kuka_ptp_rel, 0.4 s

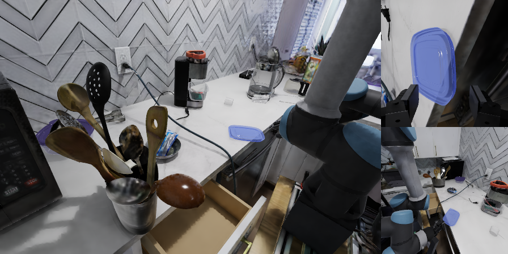R joints -284 -88 149 -103 -52 -61, 248 -191 51, 74 42 -52, -46 -26 -85, 49. Camera 76 576 463, 56 -63 -53, -72 -69 6

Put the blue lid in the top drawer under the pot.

PTP_REL {A1 1.32, A2 12.46, A3 -0.35, A4 -1.91, A5 2.68, A6 -6.72}
GRIP(48.7)
